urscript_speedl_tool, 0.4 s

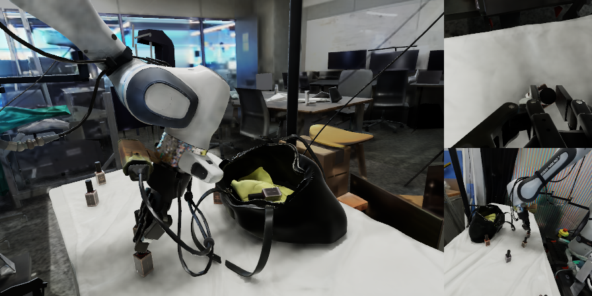R -171 325 426, -46 87 -20, -40 0 92, 25. Camera 397, -1 32 95, 100 4 0

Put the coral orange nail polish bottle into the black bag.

speedl(in_tool([0.021, 0.001, -0.067, 0.00, -0.04, 0.00]), a=5)
rq_move(255)
